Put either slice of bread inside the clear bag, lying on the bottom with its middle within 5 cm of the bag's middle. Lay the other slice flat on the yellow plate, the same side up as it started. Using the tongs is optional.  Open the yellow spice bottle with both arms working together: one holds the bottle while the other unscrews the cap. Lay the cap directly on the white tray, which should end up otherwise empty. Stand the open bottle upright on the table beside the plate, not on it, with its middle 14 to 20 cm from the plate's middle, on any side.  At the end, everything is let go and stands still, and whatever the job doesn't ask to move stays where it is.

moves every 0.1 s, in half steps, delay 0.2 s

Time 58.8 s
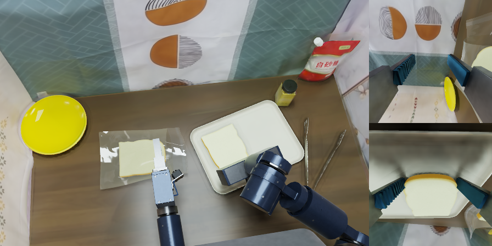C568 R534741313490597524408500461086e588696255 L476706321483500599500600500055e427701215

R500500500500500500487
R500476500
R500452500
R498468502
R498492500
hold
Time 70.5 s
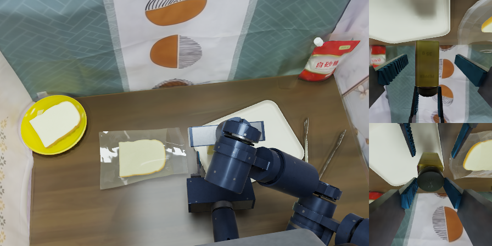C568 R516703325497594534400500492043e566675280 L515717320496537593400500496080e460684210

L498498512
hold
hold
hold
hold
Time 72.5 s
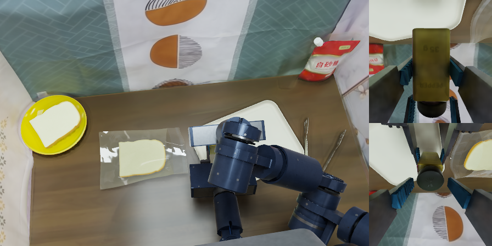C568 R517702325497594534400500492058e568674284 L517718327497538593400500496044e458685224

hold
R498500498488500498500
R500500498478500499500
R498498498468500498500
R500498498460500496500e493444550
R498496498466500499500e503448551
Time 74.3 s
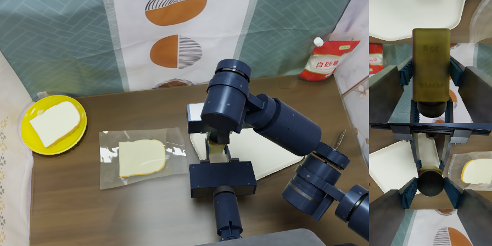C568 R517704324500600500400500492043e567661294 L516718327496538593400501496044e458685224

R500500500500462500490
R500500500500424500490
R500498500500416500490
R500498500500416500490
R502500502500418500490
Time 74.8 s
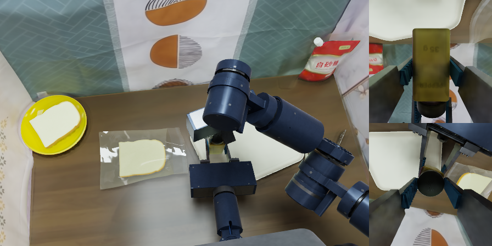C568 R517703324501600500410500456043e569660296 L516718327496538593400501496044e458685224

R502498500500416500490
R500496500500416500490
R500498500500416500490
R500496500500416500490
R500496500500418500490
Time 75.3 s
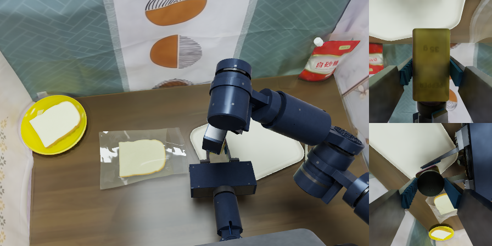C568 R517703324501600500471500404043e572656301 L516718327496538593400500496044e458685224

R502496500500418500490
R500496500500416500490e500500500
R500496500500416500490e496502497
R498496498500416500490
R500476498500454500490
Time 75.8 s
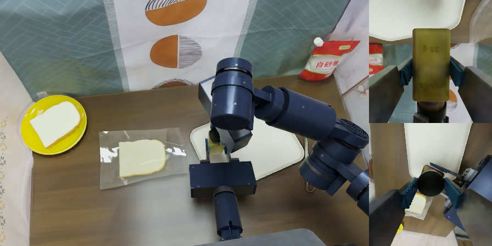C568 R517702325501600501551500414043e574653303 L516718327496538593400501496044e458685224

R502456498498492500490
R500470500e486492498
R500492500e491504495
hold
hold
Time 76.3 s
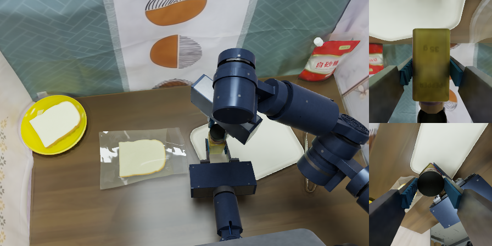C568 R517696324500600500573500432043e574650304 L516718327496538593400500496044e458685224

hold
R523504507 L469488492
R546506515 L438476483
R542542516 L408472477
R527576512 L397466473e440540421
R519590507e520562473 L388468474e449528414
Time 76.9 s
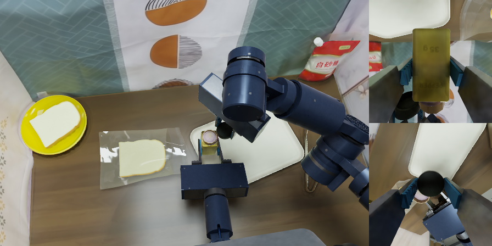C568 R522698326500600500573500432043e577654304 L509713325497537593400500497044e451690220

R515590506e515560468 L387472474498494500490
R513592506 L386490480500480500490
R515590506 L385510484500470500490
R516584504 L383516488500460500490
R512578504 L384524490500454500490e511494493
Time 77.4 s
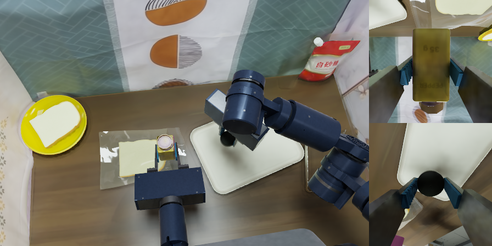C568 R526721328500600500573500432043e583667299 L479706319488537592401500487044e439697206

R506568503 L384526490500454502490e514494502
R502558500e499524478 L384526490498452500490
R500540498e497518481 L384524490500452500490
R498524498 L386522490500454502490
R500510500 L386524490500454502490
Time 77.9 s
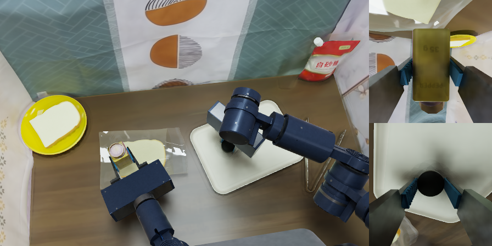C568 R529738329501600500573499432043e586673294 L450712316455537581413501451044e439696205

L386524490500452500490
L400532492500464500490
L418542493500478500490
L428554492500488500490
L440560496
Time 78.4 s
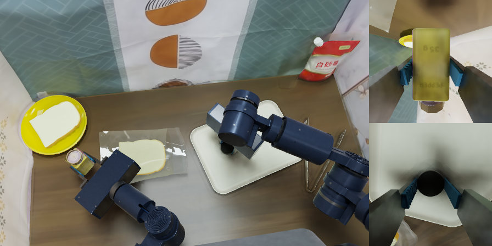C568 R529741329500600500573499431043e586674293 L419720313425537555441500419044e439696214

L460548496
L476534499
L490524501
L496518499
L498510500
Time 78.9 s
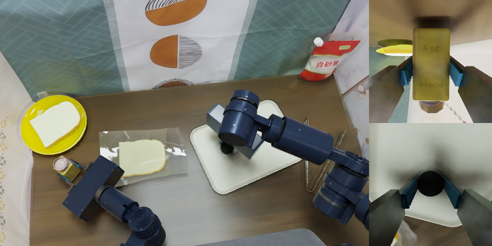C568 R529741329500600500573499431043e586674293 L407732312423537552444501417044e432699214

hold
hold
hold
R500500500500500500522 L500500500500500500531
R500500500500500500522 L500500500500500500531
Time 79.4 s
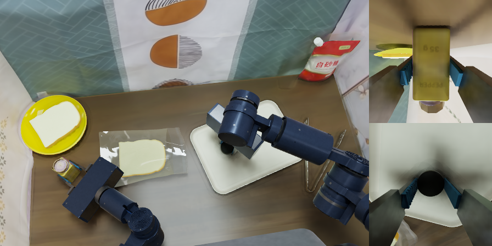C568 R529741329500600500573499431043e586674293 L407734312423537552444500417044e432699214

R500500500500500500509 L500500500500500500517
hold
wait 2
R500478500 L518490488
R500456500 L536480477
R500442502 L547476468
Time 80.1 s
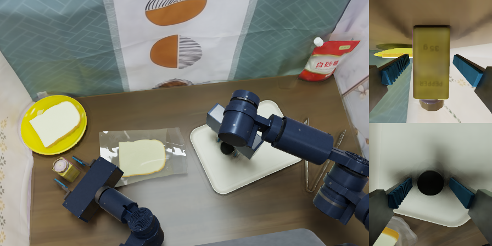C568 R529740329501600499573499431064e586674294 L407734312423537552444500417074e432699213

R500434500 L549474466
R498442500 L545476470
R498452502 L538480473
R500474502 L520490487
R500492500 L506498497
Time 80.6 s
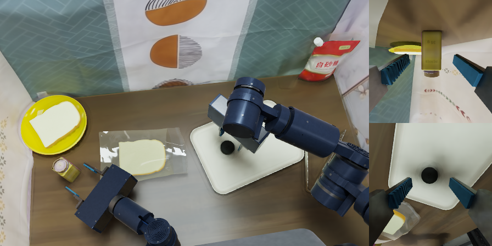C568 R529726329501600499573499432064e585670297 L419728304423537552444501417074e438697209

Re495506493
hold
hold
hold
hold
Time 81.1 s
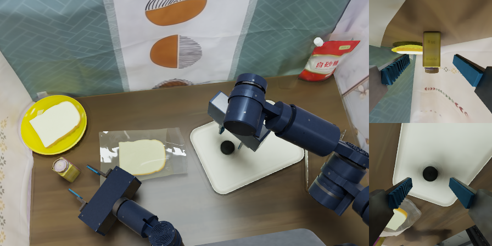C568 R528723329500600500573500432064e584670297 L420727303423537552444501417074e440696208

hold
hold
hold
hold
hold
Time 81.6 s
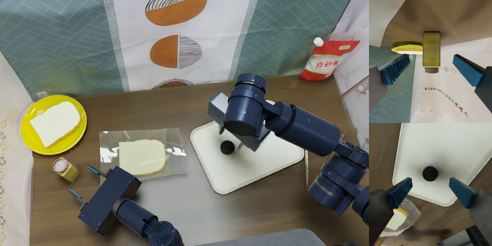C568 R528723329500600500573500432064e584670297 L420727303423537552444501417074e440696208

hold
hold
hold
hold
hold
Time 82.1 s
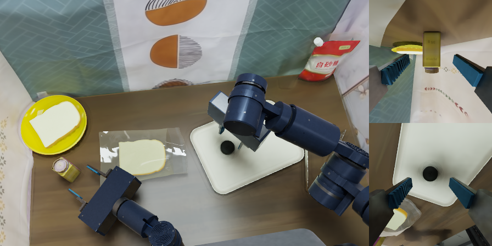C568 R528723329500600500573500432064e584670297 L420727303423537552444501417074e440696208

hold
hold
hold
hold
hold
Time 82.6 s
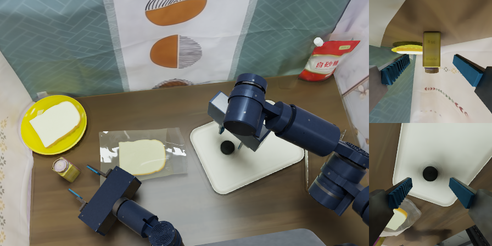C568 R528723329500600500573500432064e584670297 L420727303423537552444501417074e440696208

done
